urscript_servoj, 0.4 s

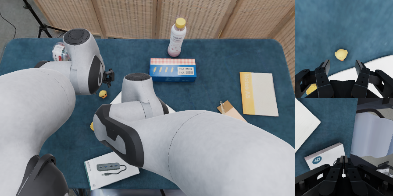R joints 16 15 14 -134 18 118 58, 299 6 98, -56 5 -82, -82 -10 56, 1. L joints -31 29 21 -118 -16 143 -73, 584 154 78, 0 1 -100, 49 -87 -1, 54. Camera 232 -34 842, 37 0 -93, 0 -100 1
servoj([0.2800, 0.2591, 0.2433, -2.3412, 0.3194, 2.0672, 1.0089]) # right
rq_move(251) # right
servoj([-0.5332, 0.4974, 0.3653, -2.0543, -0.2849, 2.5001, -1.2750]) # left
rq_move(93) # left

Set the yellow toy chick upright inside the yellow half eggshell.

servoj([0.2800, 0.2624, 0.2433, -2.3389, 0.3194, 2.0672, 1.0089]) # right
rq_move(255) # right
servoj([-0.5277, 0.5415, 0.3693, -2.0371, -0.3192, 2.5190, -1.4005]) # left
